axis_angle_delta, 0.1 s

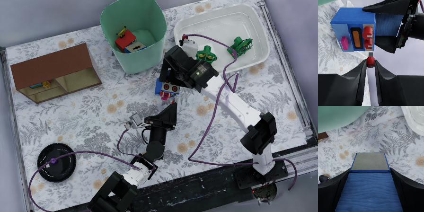R 415 -59 188, 45 13 -88, -37 -87 -32, 72. L 319 -32 179, 92 -40 3, -15 -27 95, 14. Camera 57 88 1387, 22 -6 -97, -27 -96 0

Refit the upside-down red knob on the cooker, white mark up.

right position: -0.1 0.0 0.1; rotation: 0.80 0.52 0.29 0.2; gripper: 3.1
left position: -0.1 0.0 -0.4; rotation: 0.76 0.62 -0.22 0.8; gripper: 0.0
